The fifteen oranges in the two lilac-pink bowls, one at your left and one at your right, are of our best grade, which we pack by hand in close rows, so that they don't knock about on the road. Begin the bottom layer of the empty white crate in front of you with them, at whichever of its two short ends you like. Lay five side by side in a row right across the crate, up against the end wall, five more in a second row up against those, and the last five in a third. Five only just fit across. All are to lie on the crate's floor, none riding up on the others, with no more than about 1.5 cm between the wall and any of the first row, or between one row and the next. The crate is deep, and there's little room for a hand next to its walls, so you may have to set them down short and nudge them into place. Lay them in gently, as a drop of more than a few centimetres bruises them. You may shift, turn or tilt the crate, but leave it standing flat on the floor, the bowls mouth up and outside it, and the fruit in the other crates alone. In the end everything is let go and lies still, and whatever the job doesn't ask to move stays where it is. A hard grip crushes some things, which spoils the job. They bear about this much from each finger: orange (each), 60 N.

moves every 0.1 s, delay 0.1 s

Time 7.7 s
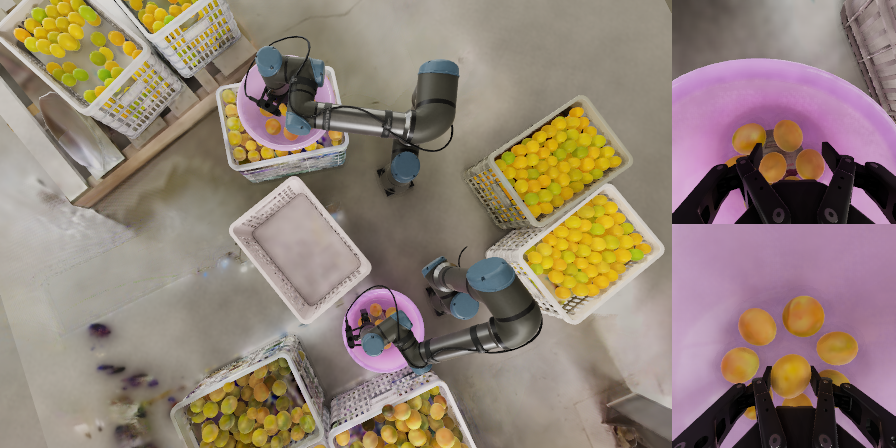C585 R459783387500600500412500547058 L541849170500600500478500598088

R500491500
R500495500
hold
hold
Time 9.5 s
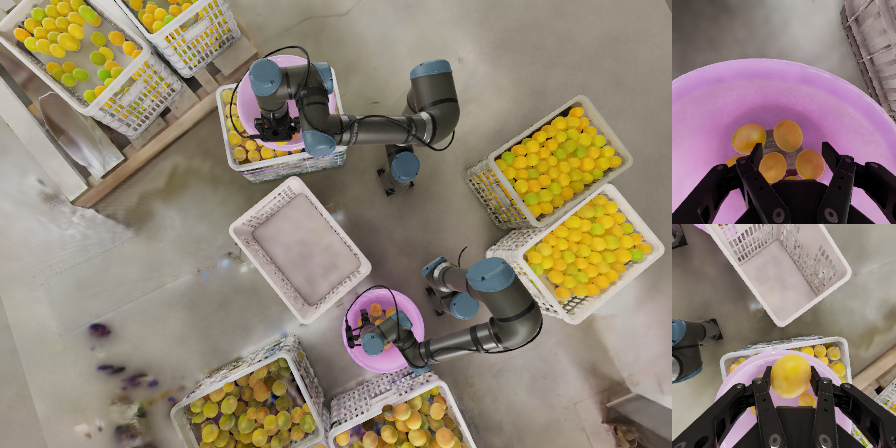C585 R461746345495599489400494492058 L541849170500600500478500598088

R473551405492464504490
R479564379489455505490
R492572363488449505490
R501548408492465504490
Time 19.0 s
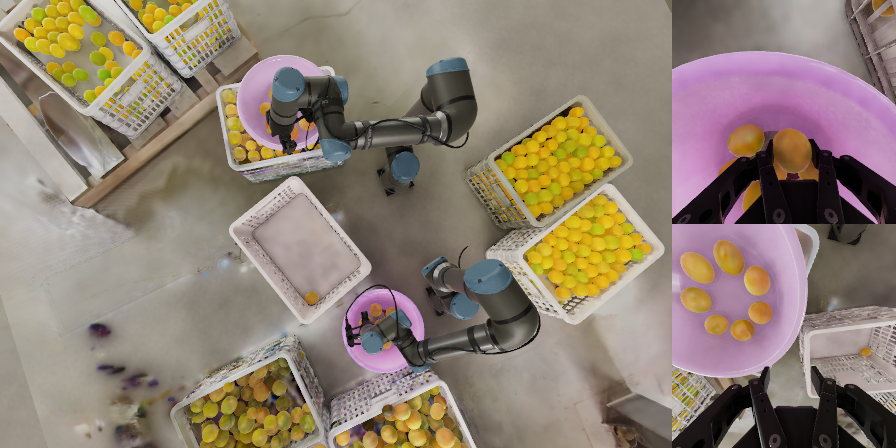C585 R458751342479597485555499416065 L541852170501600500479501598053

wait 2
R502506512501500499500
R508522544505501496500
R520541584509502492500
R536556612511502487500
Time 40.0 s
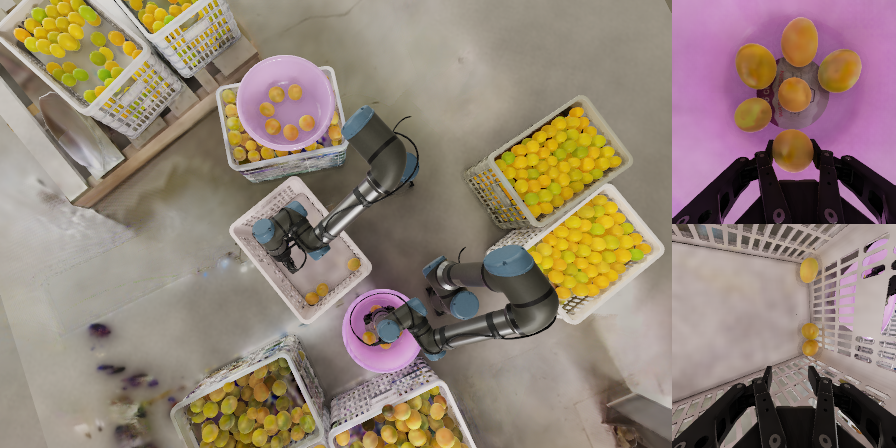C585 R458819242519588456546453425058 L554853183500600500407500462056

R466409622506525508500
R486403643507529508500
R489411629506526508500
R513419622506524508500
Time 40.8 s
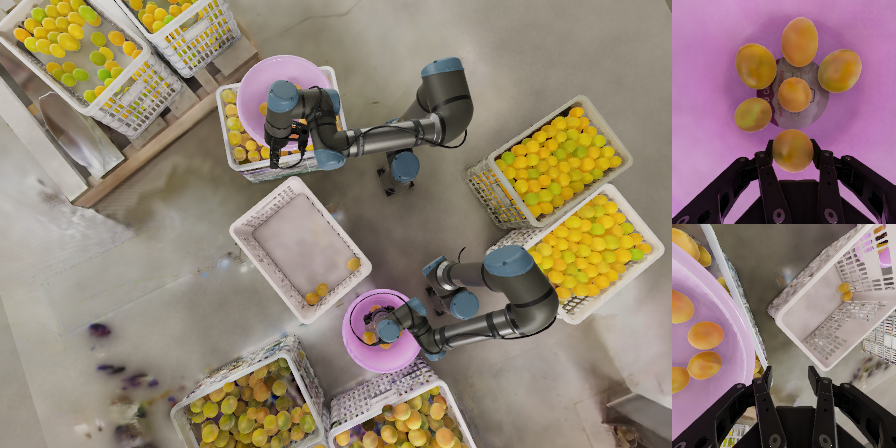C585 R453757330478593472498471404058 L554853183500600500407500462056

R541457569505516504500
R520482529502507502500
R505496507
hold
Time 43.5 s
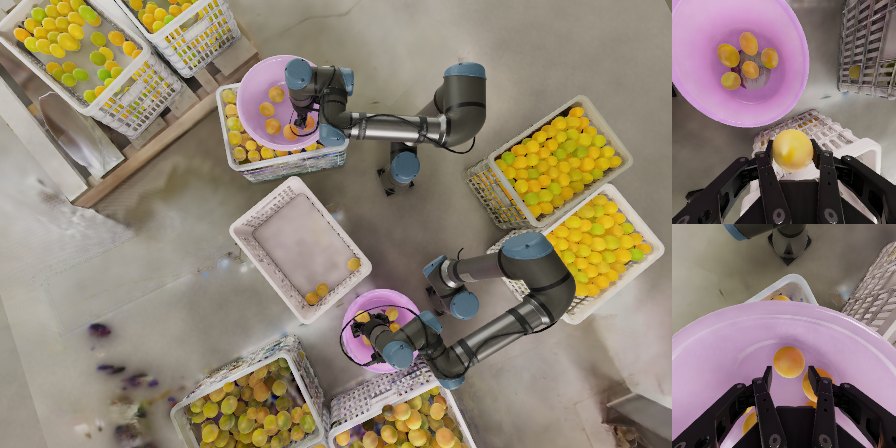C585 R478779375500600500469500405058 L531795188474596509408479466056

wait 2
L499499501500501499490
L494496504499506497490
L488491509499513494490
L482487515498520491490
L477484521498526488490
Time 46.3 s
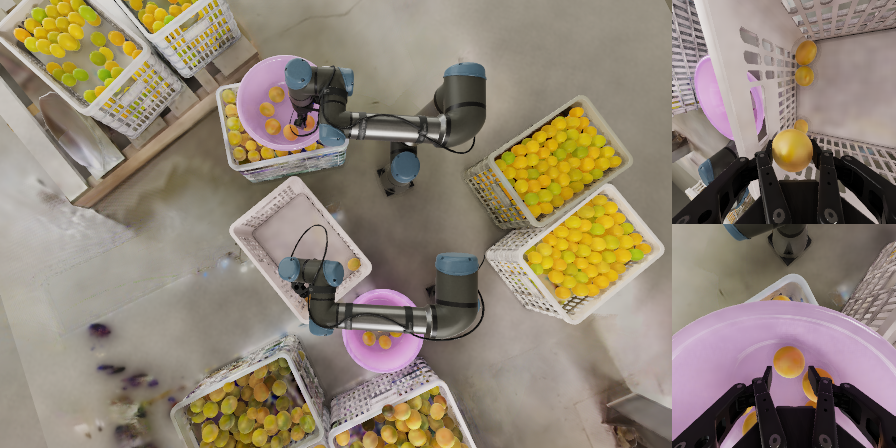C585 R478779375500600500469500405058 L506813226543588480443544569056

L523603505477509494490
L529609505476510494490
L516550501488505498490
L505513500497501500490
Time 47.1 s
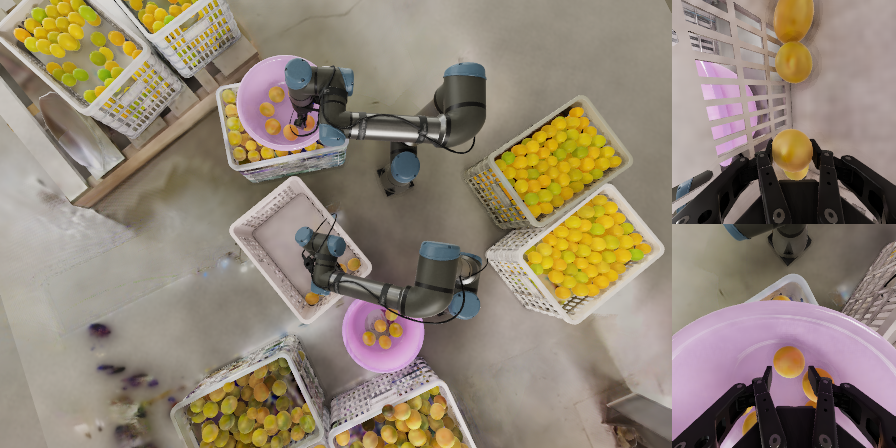C585 R478779375500600500469500405058 L514849228546575453454566560056

R500505501500500500516
R499510501500500500516
R499514501500500500515
R500514500
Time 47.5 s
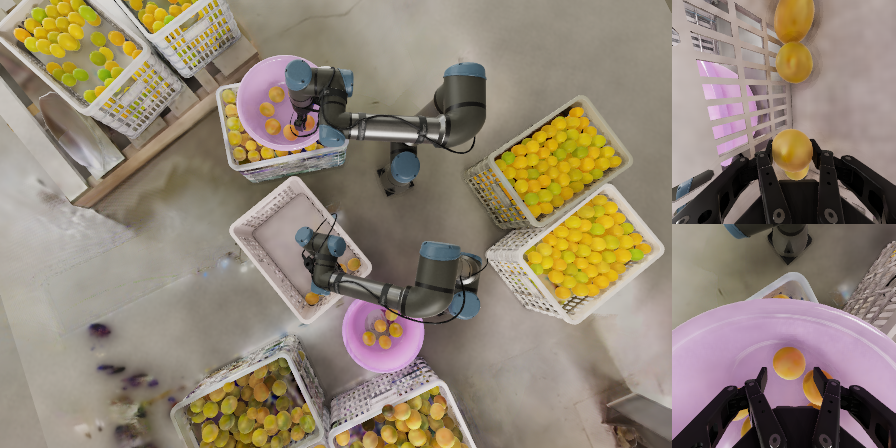C585 R478781375500600500470500405073 L514849228546575453454565560056

R500513500 L502505499
R500512500 L505510497
R500509501 L506512497
R500511501 L506513495
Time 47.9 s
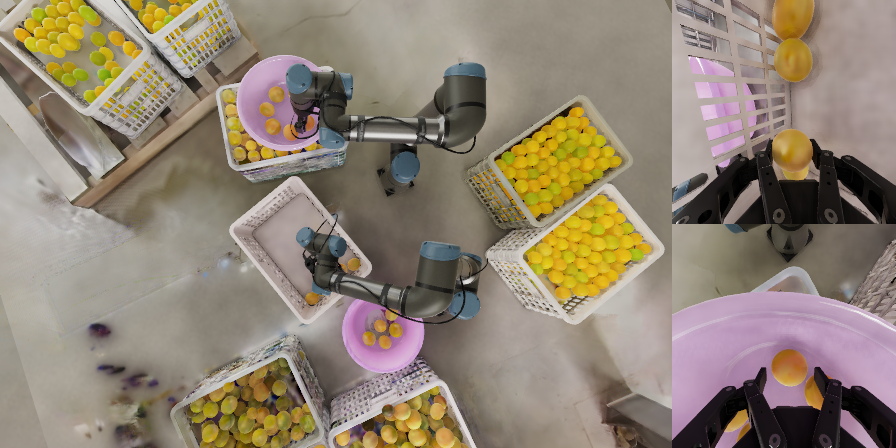C585 R478785375500600500469500405074 L515851227546575453453565560056

R500511501 L505513495
R500509500 L504510496
R500508500 L503509497
R500508500 L503509497
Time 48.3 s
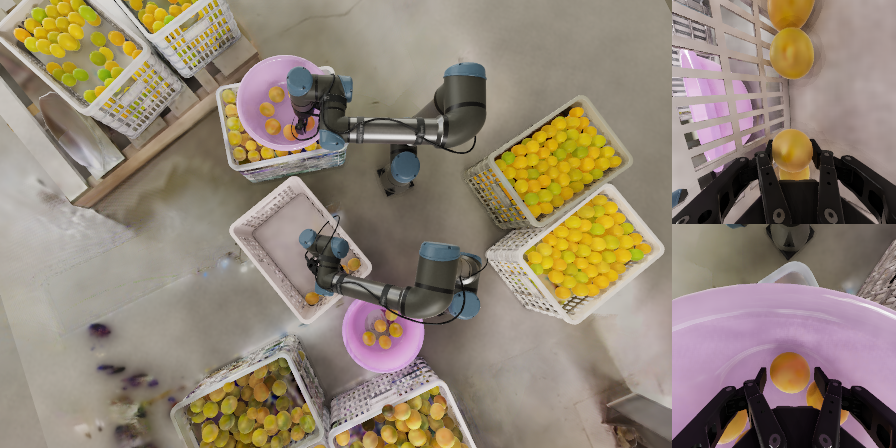C585 R478789375500600500469500405074 L517855226545576453453565560056

R500508501 L504510496
R500506501 L503508497
R500504501 L502506498
R500503500 L501504499
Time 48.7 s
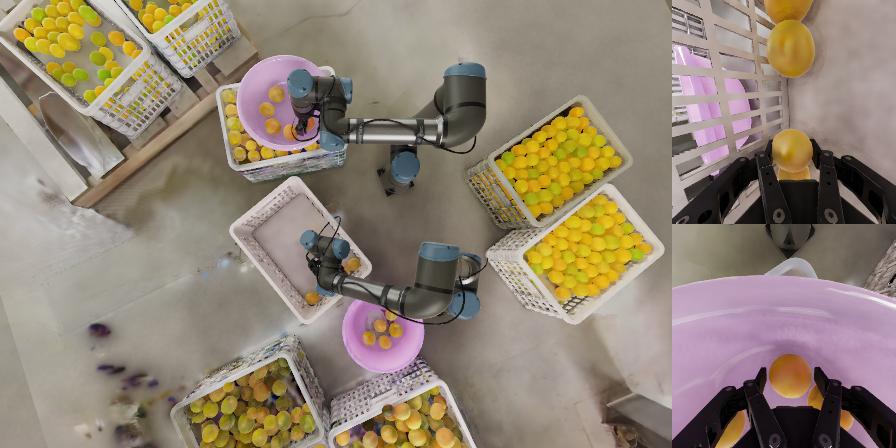C585 R478791375500600500470500405074 L518857225545576453453565560056

R500501500500500500460 L501503499500500499514
R500499500500500500460 L501502499500500499507
R500498501500500500460 L501502500500500499507
R500498500500500499460
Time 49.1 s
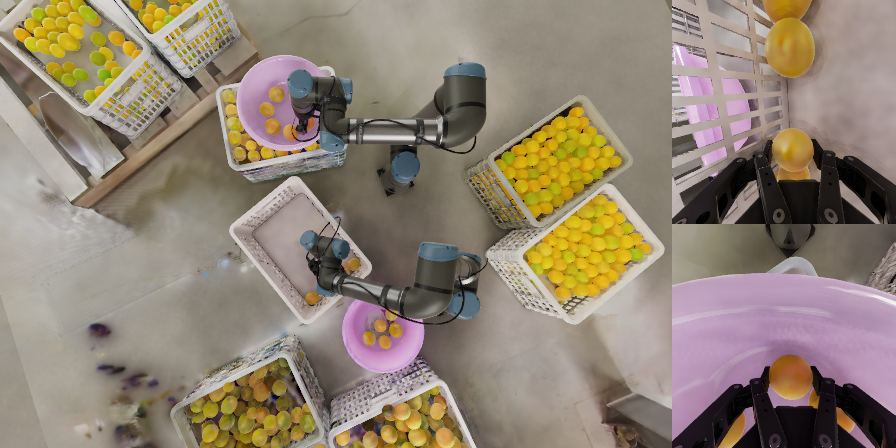C585 R478791376500600500469500405063 L518858225546575453454565560061

R500497500500500500460
R500497500500500500460
R500496500
R500496500
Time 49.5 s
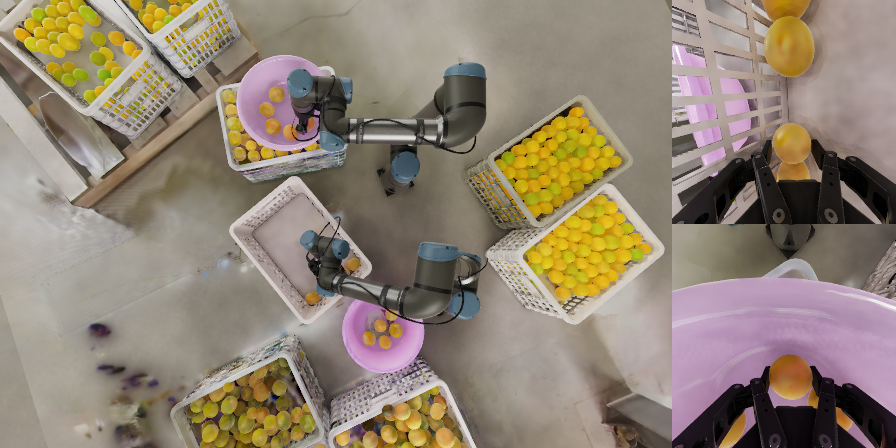C585 R478790375500600500469500405062 L518858225546575453454566560062

R500492500 L497496503
R500488500 L495492505
R499485500 L493488507
R499485500 L493488507
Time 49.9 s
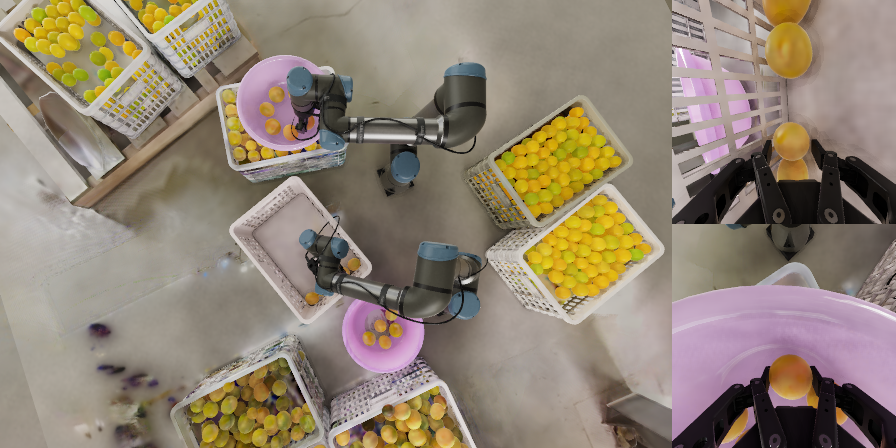C585 R478788375500600500469500405062 L517856226546575453454566560062

R500486500 L492488507
R500487500 L492489507
R500491500 L495493505
R499495500 L498497502
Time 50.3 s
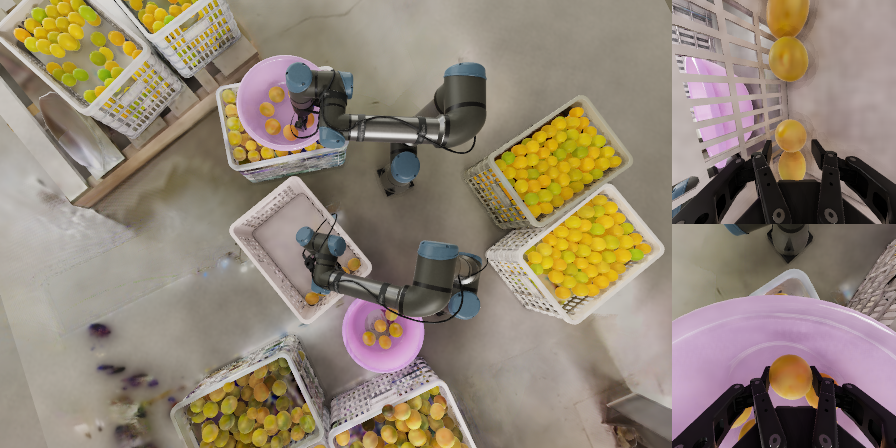C585 R478783375500600500469500405062 L514852228546575453454566560063

hold
hold
L491484497500498505500
L470443489501493516500
L448384475503487531500
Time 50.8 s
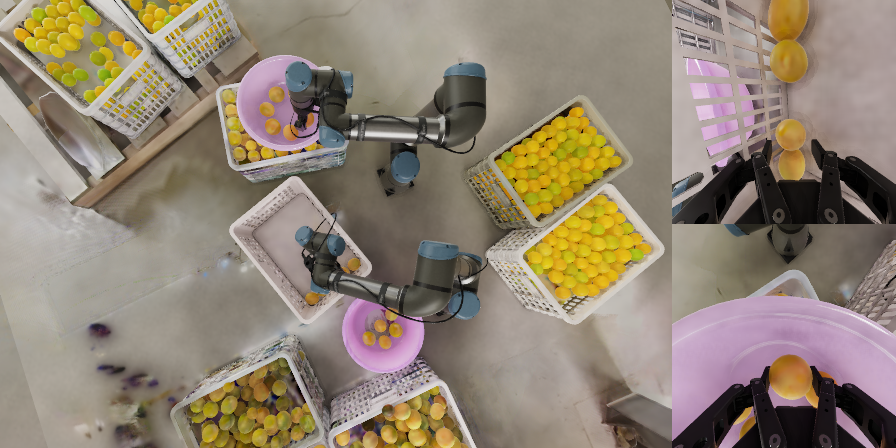C585 R478782376500600500469500405062 L512849228544577453451564559063

L460404479503490525500
L466381471503487529500
L477364465502485532500
L481376467502487529500
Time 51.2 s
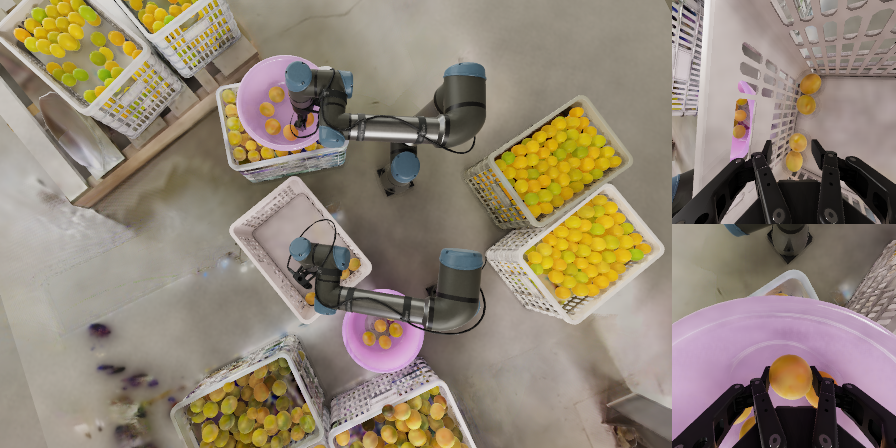C585 R478782376500600500469500405062 L500820222527588460429546554063

L497397472502490523500
L503432481501493515500
L502440484501494513500
L502484496500498504500
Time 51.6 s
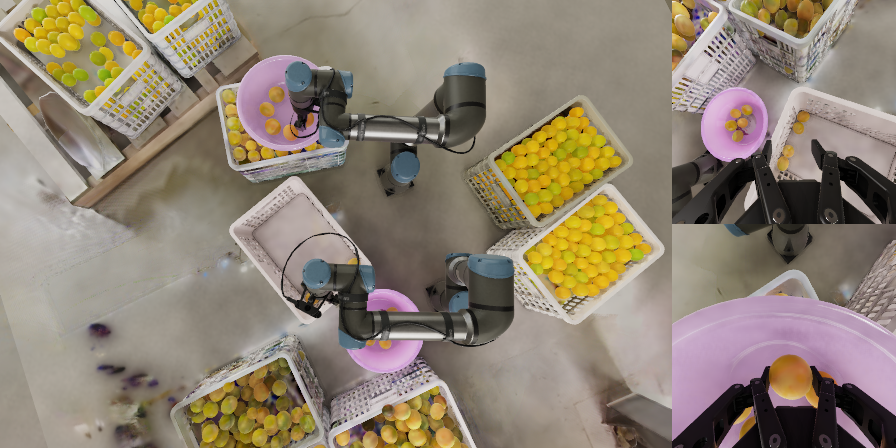C585 R478782376500600500470500405062 L495773209499593464410515541063

hold
hold
hold
hold
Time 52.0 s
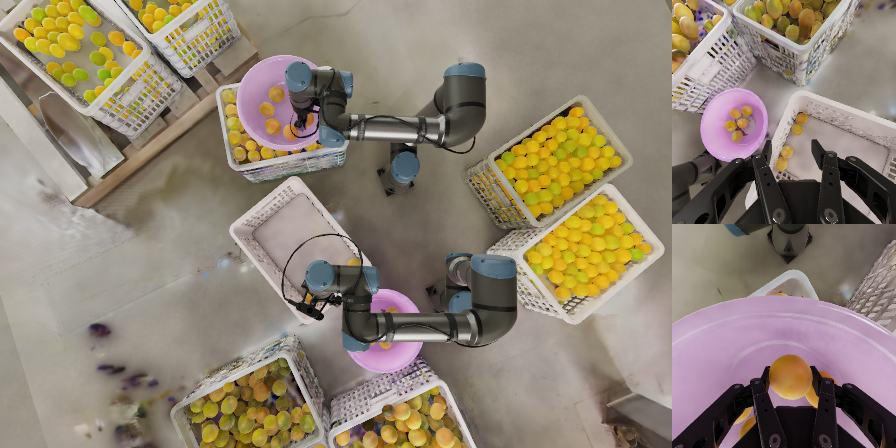C585 R478782376500600500470500405062 L495772209498593464409513540063

L501501497
L504510487501497500500
L509522473503493500500
L515536459505489500500
L522546449507486500500
L531556443507484500500
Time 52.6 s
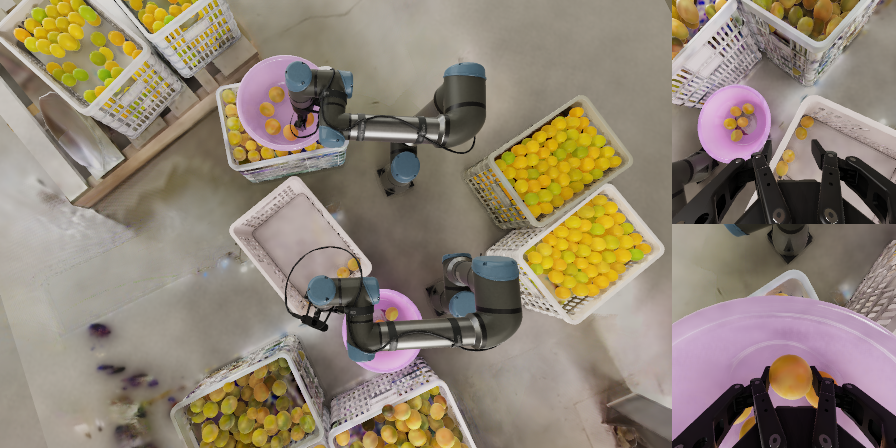C585 R478782376500600500470500405062 L499780198501595468406512532063

L540563440508482501500
L549568441509480502500
L557571445509479503500
L564572453509478503500
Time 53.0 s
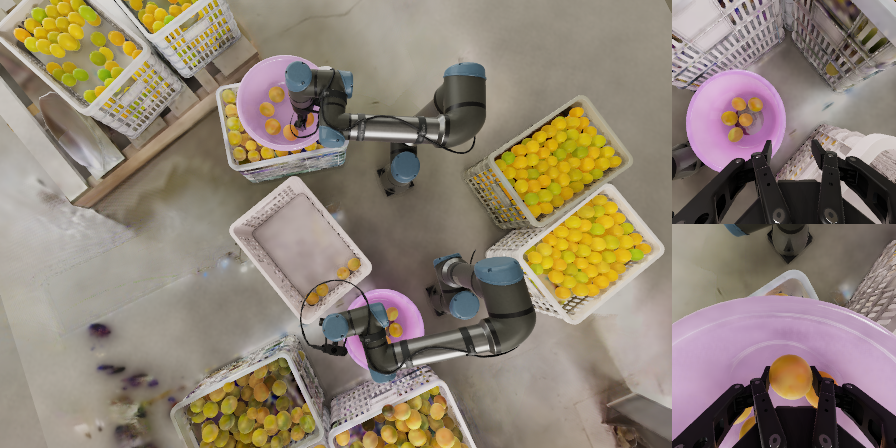C585 R478782376500600500470500405061 L514803177506598479401508510063

L567572463509479503500
L567569472509479504500
L565565482508480505500
L560558491506482505500
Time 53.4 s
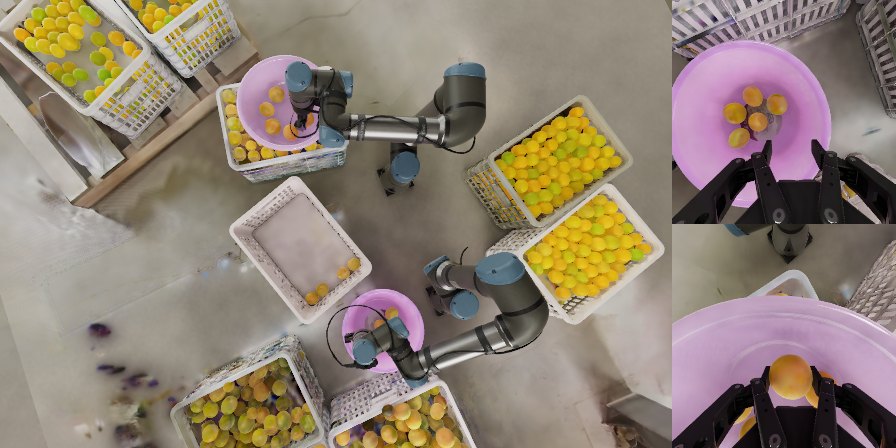C585 R478782376500600500470500405061 L538829165505599491401504484063

L552550499505484504500
L542540503504487503500
L531529505504490503500
L519518504502494502500
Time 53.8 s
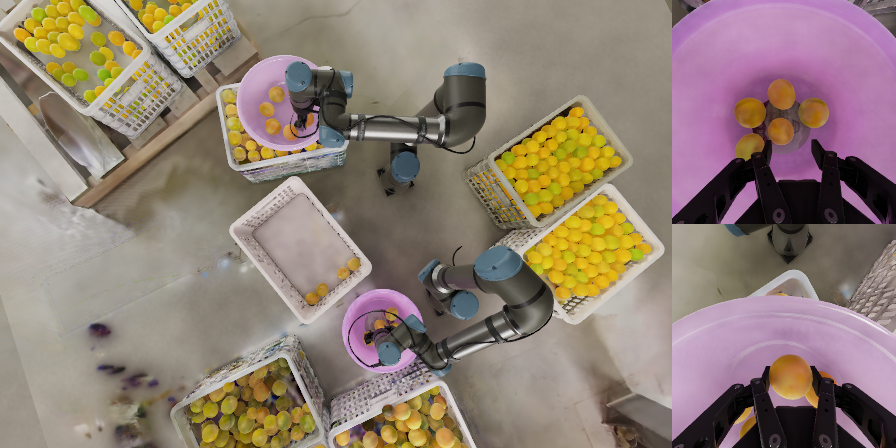C585 R478782376500600500470500405061 L556846164501600498406501466063

L508508502501497501500
L502502500
hold
hold
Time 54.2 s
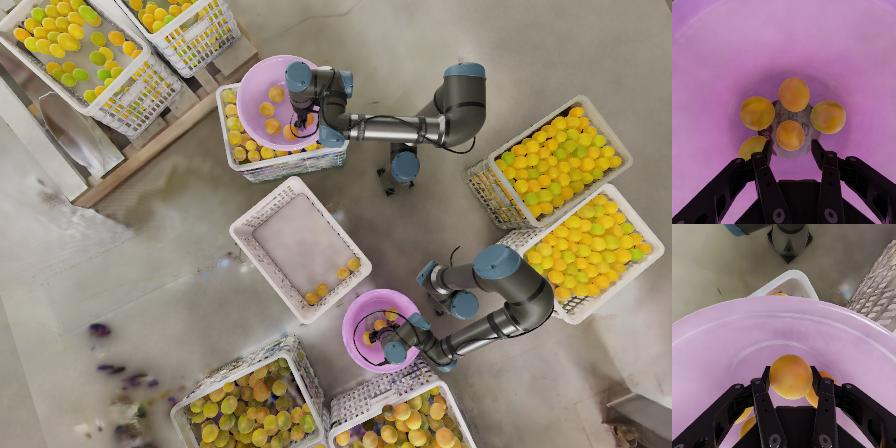C585 R478782376500600500470500405061 L559850165500600500407500462063

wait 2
R488476487500500505490
R468420455498500517490
R458368425495500528490
R473399442496500521490
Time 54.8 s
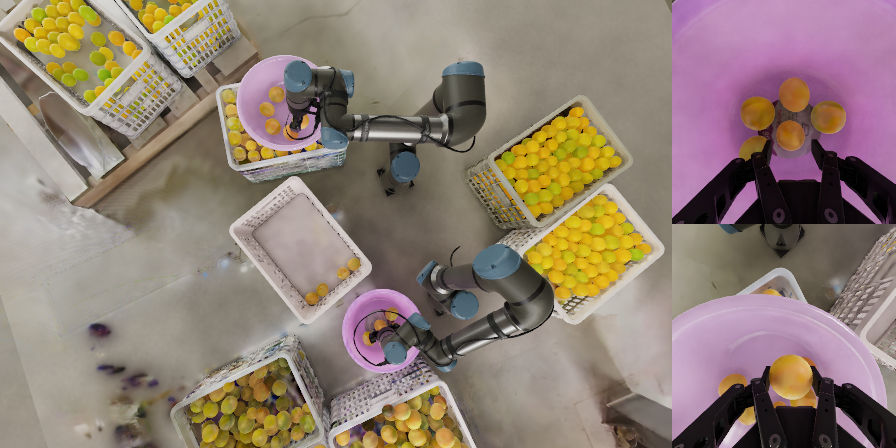C585 R471766366488599499470495405061 L559849165500600500408500462063

R490431459496500514490
R499476486498500505490
R499479488498499504490
hold
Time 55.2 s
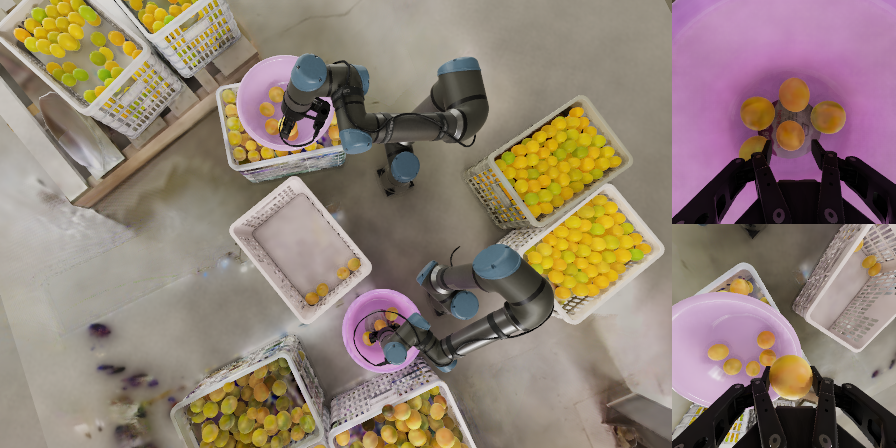C585 R466742352471595494472486405061 L559849165500600500408500462063

hold
hold
hold
R493508489499497499490
R476530457497489496490
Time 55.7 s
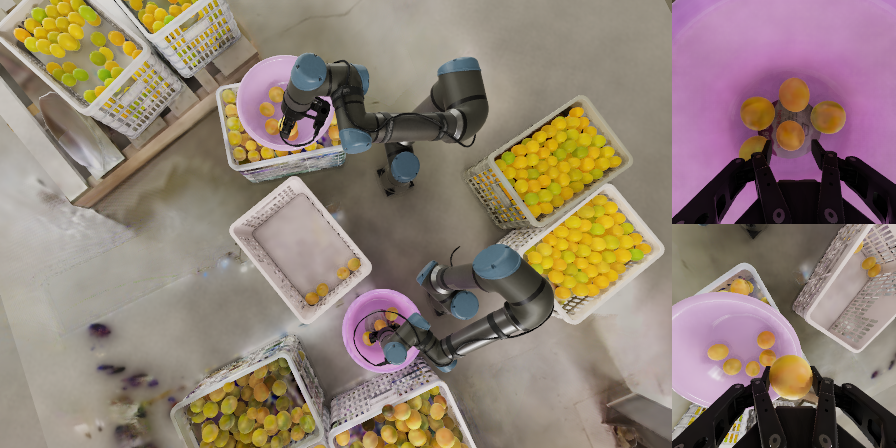C585 R466742352471596494472486405061 L559849165500600500408500462063

R457562408494476492490
R452596358491464487490
R470571394493473491490
R487587375492469489490
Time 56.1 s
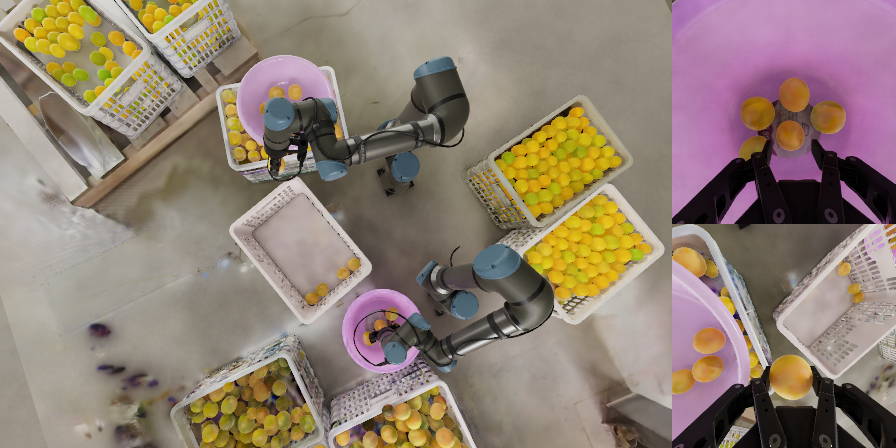C585 R453764319485597480500480402061 L559849165500600500408500462063

R510607352491463487490
R513598366492467487490
R540600372492467487490
R567606373491466485490
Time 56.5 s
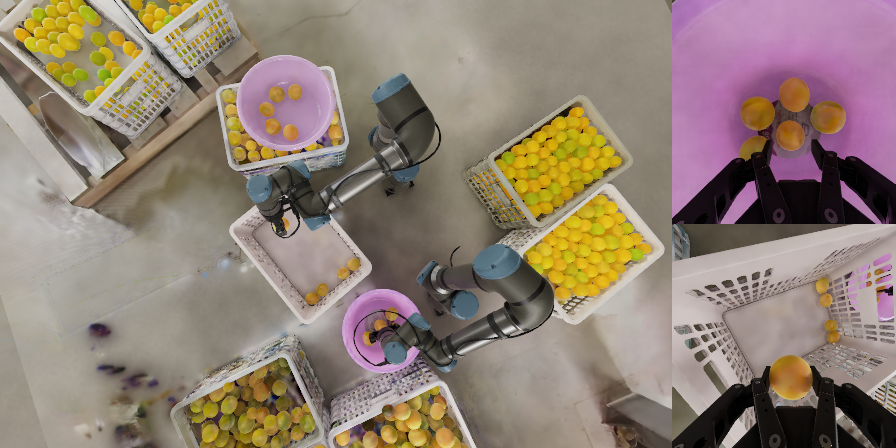C585 R455796275509595470532469411061 L559849165500600500408500462063

R563596388492469487490
R574585412493473487490
R580578429493475488490
R574570437495478489490
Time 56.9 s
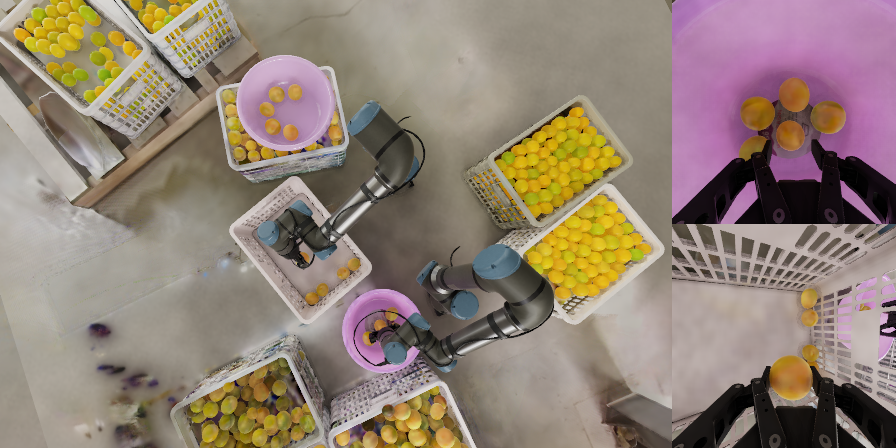C585 R479829236536588468556452432061 L559849165500600500408500462063

R558549462496485492490
R538530479498490495490
R533526483498492496490
R509507496
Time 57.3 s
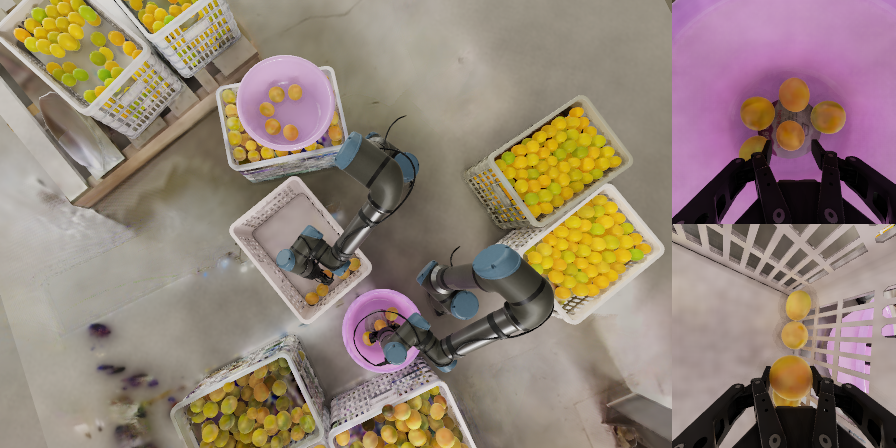C585 R500848221551582473563443447061 L559849165500600500408500462063

hold
hold
hold
L500506500500500500509
L500511500500500500509
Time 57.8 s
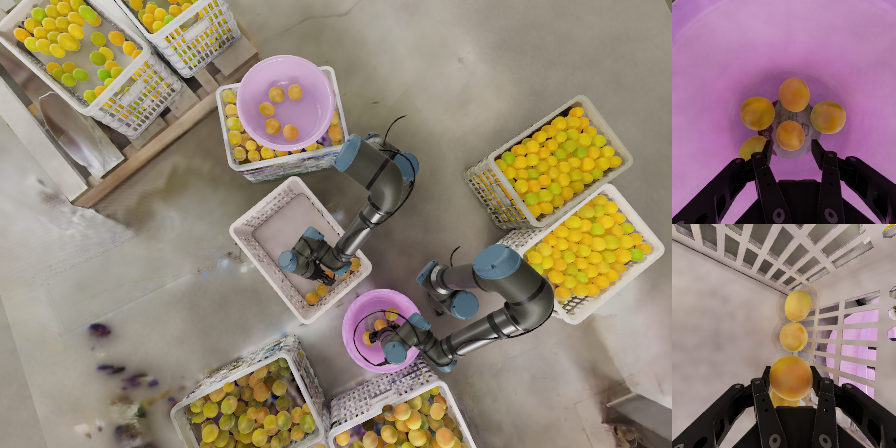C585 R501849220552581473563443447061 L559850165500600500408500462063

R502505498 L500514500500500500509
R504510495 L500513501
R505513494 L500511501
R505514495 L501513501
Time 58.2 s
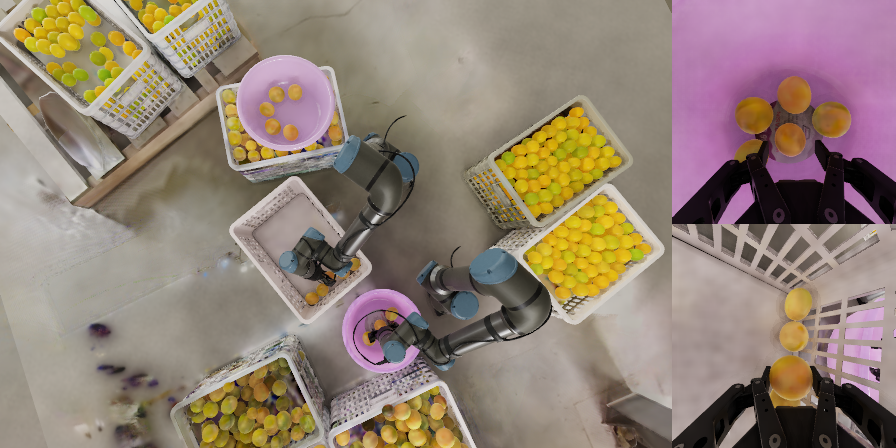C585 R502851219552581473563443447061 L559854165500600500408500462072

R505514496 L501514501
R504511496 L501513501
R504510496 L500512501
R503510496 L500512500
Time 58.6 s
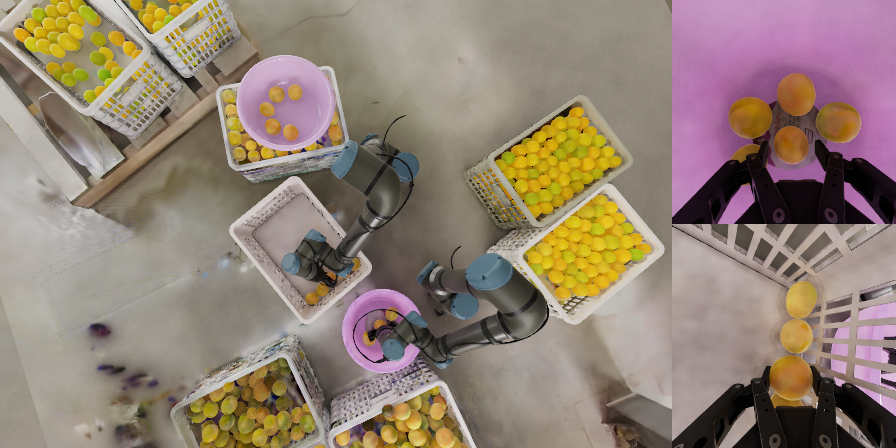C585 R504855218551581473563443447061 L559858165500600500408500462072

R503510497 L500512501
R503507498 L501509501
R502505499 L501505501
R501504499 L501503501
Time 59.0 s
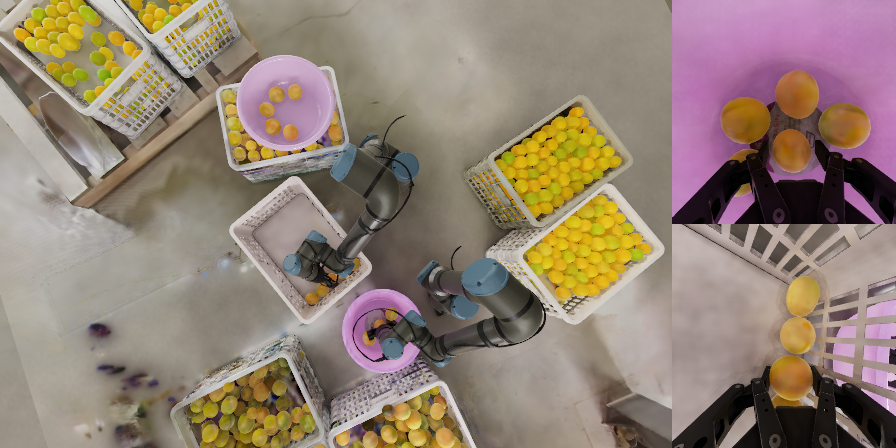C585 R504857217552581473563443448061 L559862165500600500408500462072

R500503500500499500514 L500501500500501500460
R500502501500499500507 L500499501500501500460
R500502500500499500507 L500498501500500500460
L500497500500500500460
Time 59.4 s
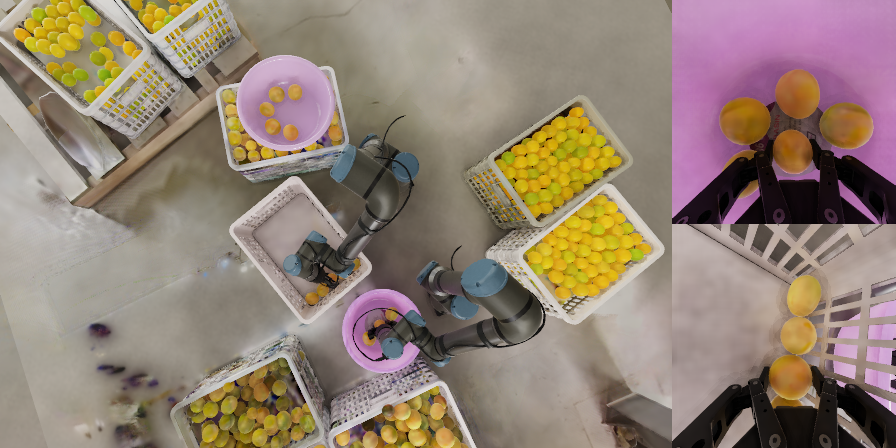C585 R505858217552581473563443448067 L559862165500600500407500463055

L500498500500500500460
L500497500500500500460
L500496500500500500460
L499495500500500500460
